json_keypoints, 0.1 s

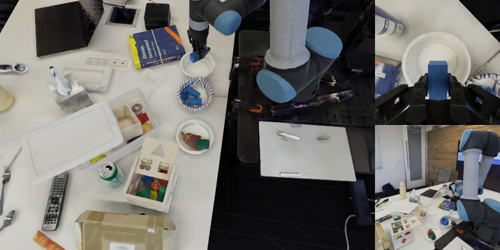R 360 -177 131, 0 0 -100, -58 81 1, 27. Camera 353 583 964, 3 -45 -89, -100 -7 0
{"arm": {"points": [360.6, -177.1, 251.0, 373.9, -196.0, 130.9, 346.2, -157.5, 131.1]}}

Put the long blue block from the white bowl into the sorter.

{"arm": {"points": [376.7, -162.4, 251.9, 383.7, -168.5, 131.8, 371.4, -152.6, 132.0]}}
